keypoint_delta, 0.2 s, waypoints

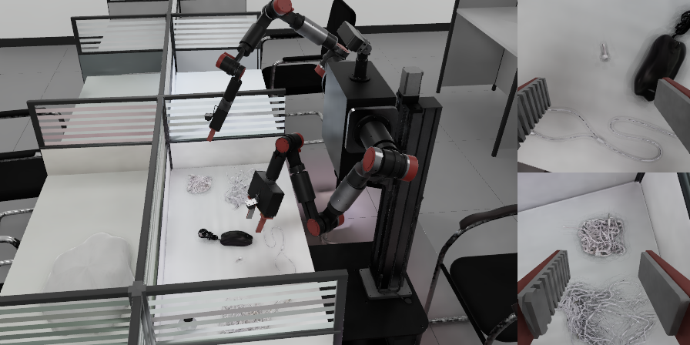R -184 1029 1764, -40 91 5, 16 1 99, 46. L -14 1122 1348, -31 94 -15, -41 1 91, 70. Camera 1275, 0 56 83, 100 0 0

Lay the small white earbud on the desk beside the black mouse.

R500500500499500496500500505 L501498500499499506502500498
